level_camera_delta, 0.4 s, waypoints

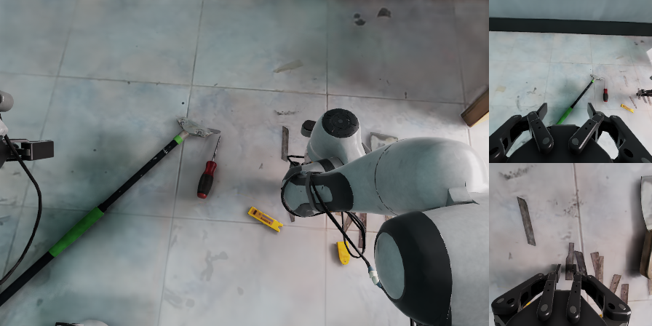R 177 1073 361, 0 100 0, 97 0 -23, 31. L -386 699 305, 5 88 47, 100 -3 -5, 89. Camera 1090, 0 93 36, 100 0 0

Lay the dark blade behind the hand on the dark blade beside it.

R502508500500500499501
